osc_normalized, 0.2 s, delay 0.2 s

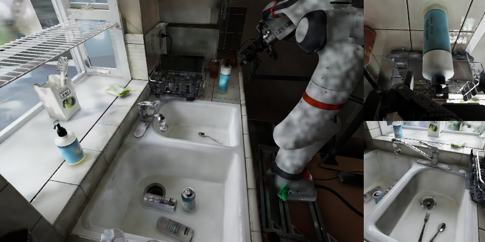R 255 -533 209, 65 3 -76, -7 100 -1, 88. Camera 308 615 666, 19 -74 -64, -97 -25 0

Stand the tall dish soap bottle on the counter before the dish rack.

[0.000, 0.000, 0.000, 0.000, 0.000, 0.000, -1.00]
